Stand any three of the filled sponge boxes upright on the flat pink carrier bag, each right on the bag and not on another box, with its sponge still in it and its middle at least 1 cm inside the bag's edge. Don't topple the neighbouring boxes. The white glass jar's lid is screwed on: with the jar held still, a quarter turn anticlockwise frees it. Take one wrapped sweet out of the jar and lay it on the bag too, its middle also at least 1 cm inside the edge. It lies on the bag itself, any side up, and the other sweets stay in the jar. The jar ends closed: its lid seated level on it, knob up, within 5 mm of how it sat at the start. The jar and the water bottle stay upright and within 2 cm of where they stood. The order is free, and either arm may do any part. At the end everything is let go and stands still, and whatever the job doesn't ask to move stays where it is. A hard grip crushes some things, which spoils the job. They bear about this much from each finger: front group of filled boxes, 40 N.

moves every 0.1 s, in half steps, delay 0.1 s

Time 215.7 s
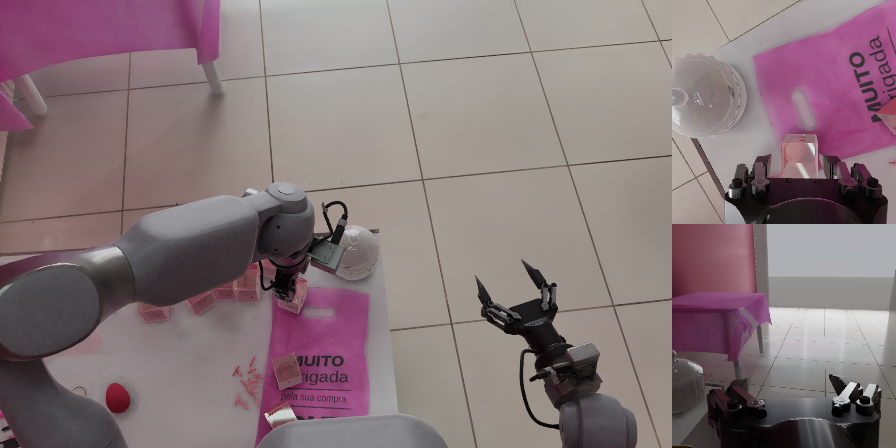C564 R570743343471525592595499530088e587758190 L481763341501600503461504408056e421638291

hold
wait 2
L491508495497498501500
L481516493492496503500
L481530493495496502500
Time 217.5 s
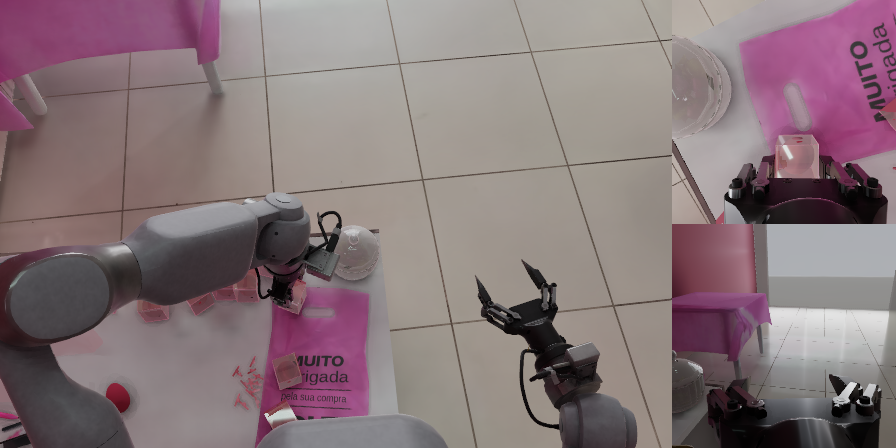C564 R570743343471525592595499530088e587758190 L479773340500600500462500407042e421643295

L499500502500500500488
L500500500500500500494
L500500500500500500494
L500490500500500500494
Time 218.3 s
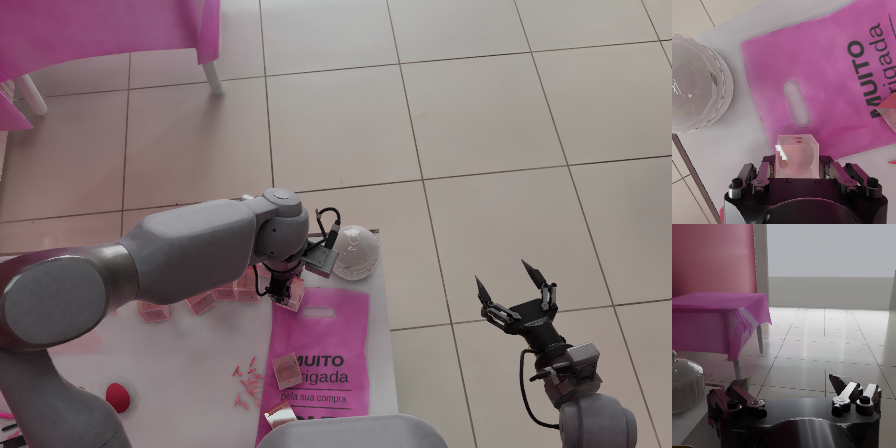C564 R570743343471525592595499530088e587758190 L478769340500600500462500407041e421641294

L504494500
L504498500
L504498500
L503498499
hold
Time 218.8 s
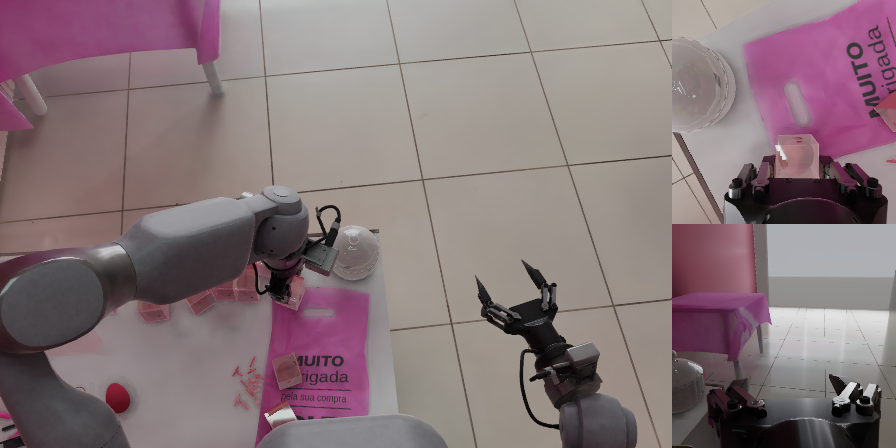C564 R570743343471525592595499530088e587758190 L478768340500600500462500407041e421641293

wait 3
L500500482500508500500
L500498466500518500500
L498498447500528500500
L497498436500532500500
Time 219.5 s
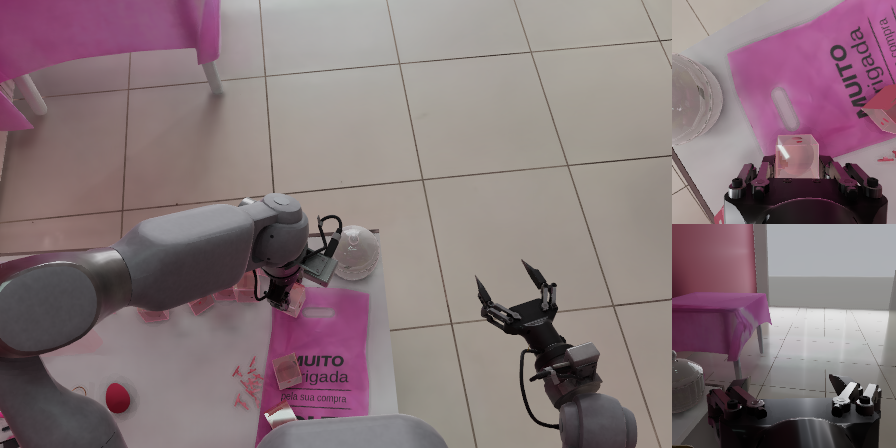C564 R570743343471525592595499530088e587758190 L478768335500600500454500411041e419640292

L496510442500534500500
L498518456500534500500e480508499
L498522474500520500500e484518510
L502524488498508499500
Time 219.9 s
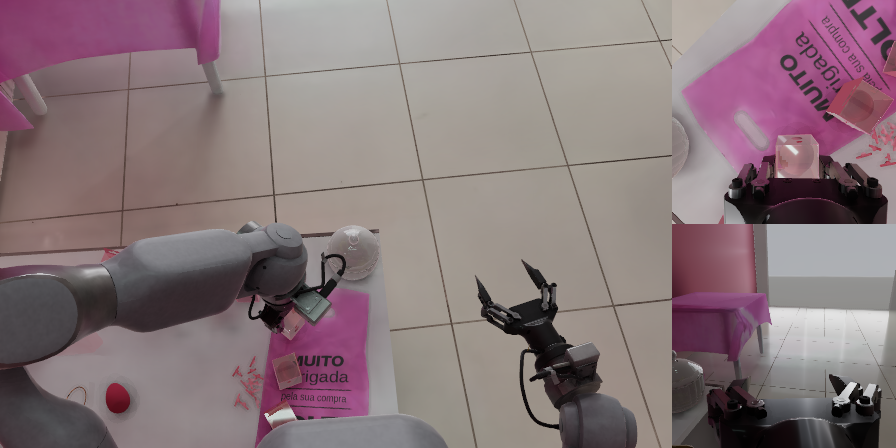C564 R570743343471525592595499530088e587758190 L478770326500600500435500424041e416638289

L501516498500504500530
L500506500500502500530
L499502502500500500522
L499502502502500501506
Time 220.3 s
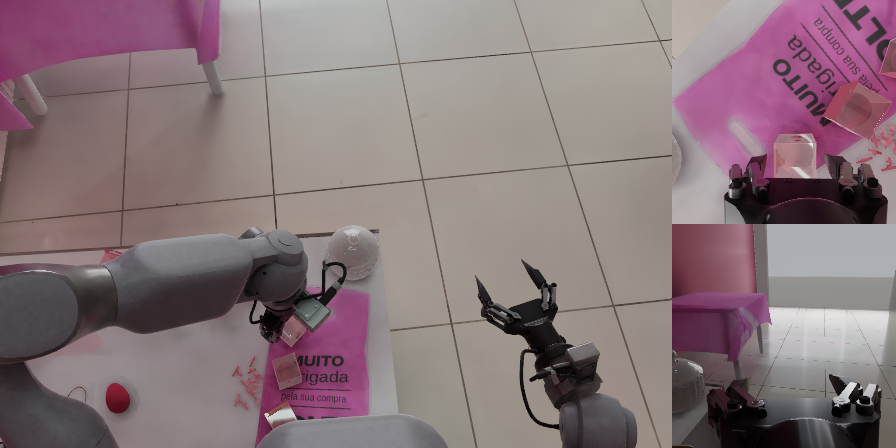C564 R570743343471525592595499530088e587758190 L478772324501600499433500426067e416640291

hold
hold
hold
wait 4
R488500505496492498460 L500482500
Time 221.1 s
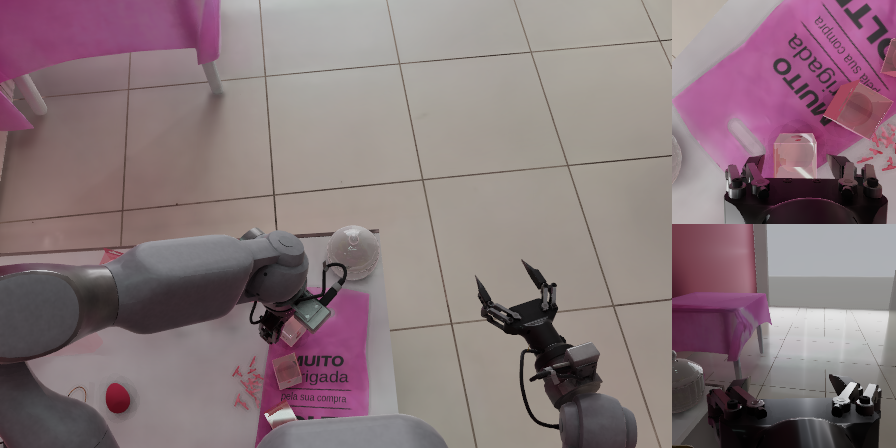C564 R570743343471525592595499530088e588757190 L478772325500600500433500426069e416640290

R477500510494484495460 L500464500
R467500516489472490462e606440544 L502438501502504501500
R457502518484464487480e633412560 L504424502506510501500
R461506518480462483492 L516430513519526503500
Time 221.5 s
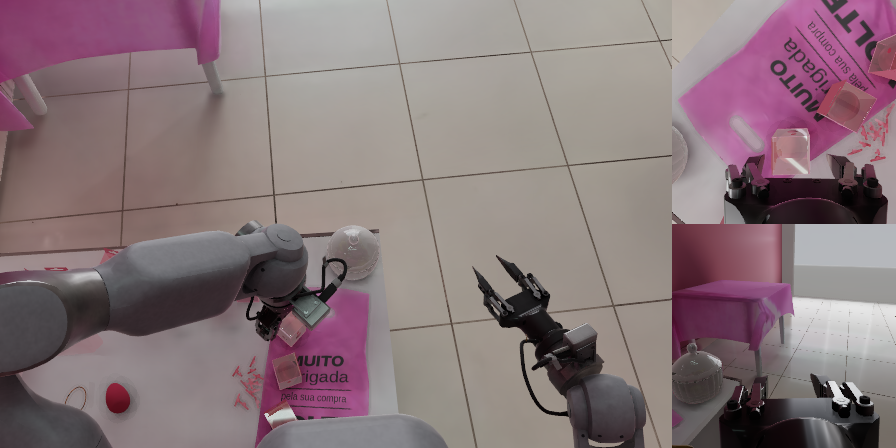C564 R563743345458532585589497545044e602750197 L478764325499600501431500427069e416636286

R461504518476462481500 L523442516528540508500
R468502517475464478500e608366605 L541468521529546508519
R472502515475466478500e592342604 L553490528529546508519e533492506
R479506514474468475500 L562510532528544510513e541506526
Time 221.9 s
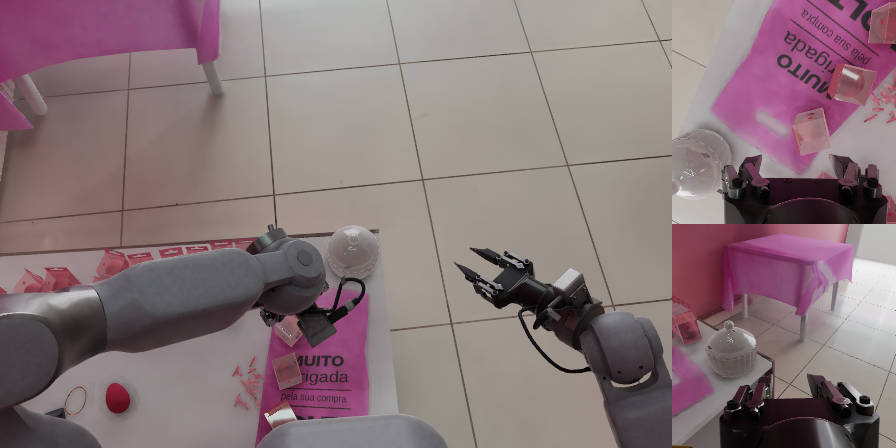C564 R554743348443553563572495569039e625726218 L483754330497598522414508450080e419629280

R484504514474470475500 L570520534528544508500
R486502518475474474500 L565530536526544507500
R488502519476478472500 L552536538527544509500
R483502520476480472500 L537546537526540511500e530536547
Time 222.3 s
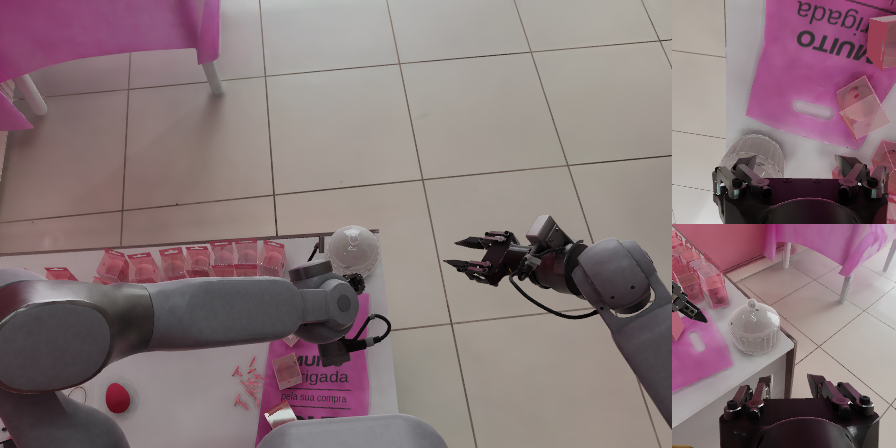C564 R549744351443573539554498584039e632694241 L497758340502590544402510484087e429631286

R482504522476482472500 L525550533522536509500e514548552
R475504526479482471500 L522556527519534507500
R470502527482484470500 L513556532520534508500
R457500527486486470500e397378600 L501548523514526507500e500546538
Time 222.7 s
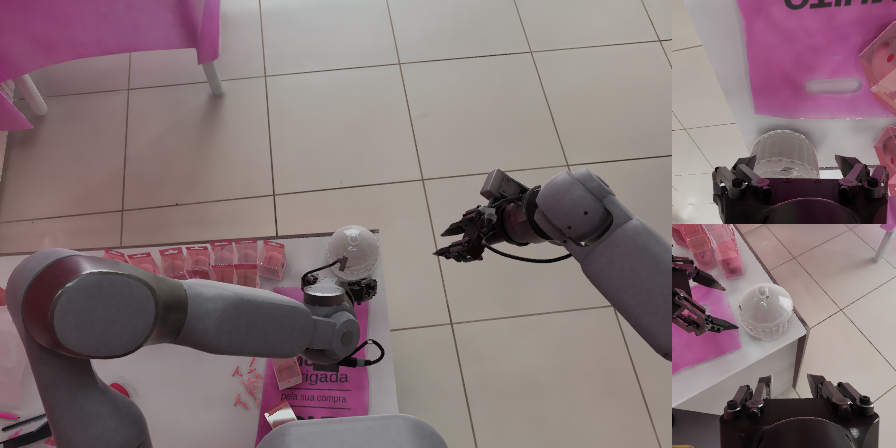C564 R543744355459590516540502592039e619663266 L504768349513579560401503517087e435638295

R448500527486486470500e380384593 L496538516511518506500e478550538
R442500529490486468500 L499522506504506500500
R432502528492486469500 L497512496
R412500517492486471500e339424567 Le465528516
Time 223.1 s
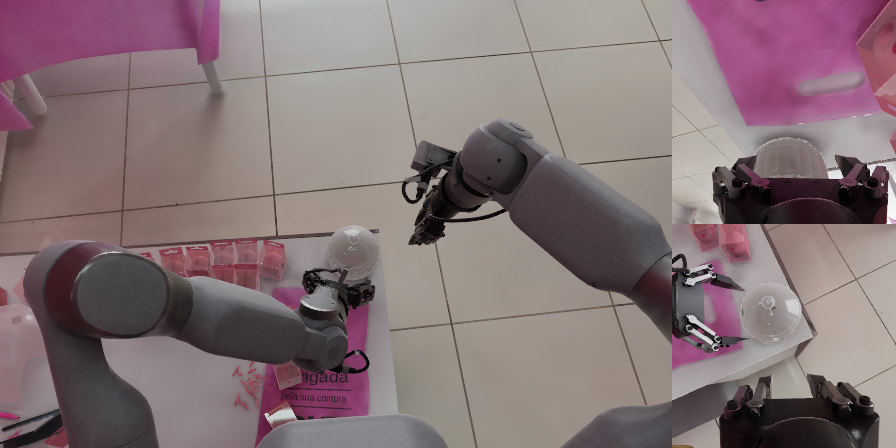C564 R532744359476597506532502595039e597645283 L504772351516576562403500525087e434644299

R404498516494486472500e322432552 Le454538519
R416498510498486474500 L502504496
R422498507499490479500 L504500497
R443500502499494488500e401480505 Le464532513
